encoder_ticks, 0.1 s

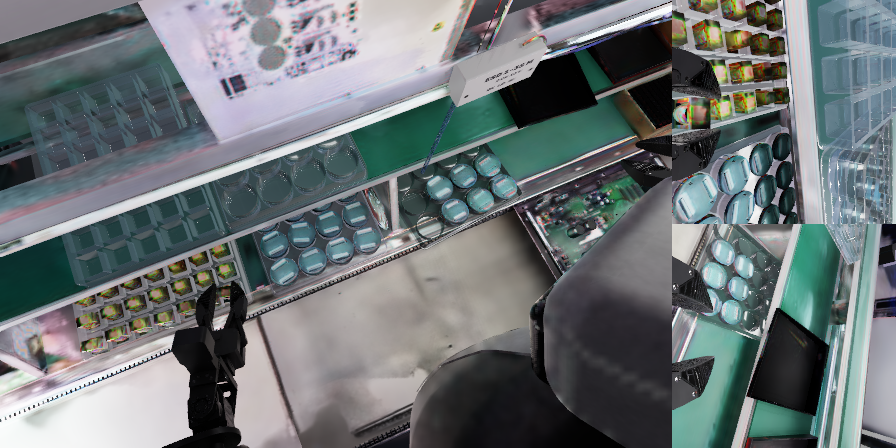R joints 44 -13 -65 -145 -22 45 64, 260 -433 247, 76 30 -58, 38 -93 1, 44. L joints 48 24 22 -132 27 24 -11, 347 332 98, 84 -19 -50, -22 -98 0, 30. Camera 163 171 852, 28 -11 -95, -38 -93 0
2554,1901,1310,402,1803,2561,2774,44,2596,2321,2301,542,2352,2323,1919,30

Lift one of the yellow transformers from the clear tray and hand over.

2580,1894,1291,385,1758,2567,2749,43,2608,2320,2322,510,2364,2337,1922,18
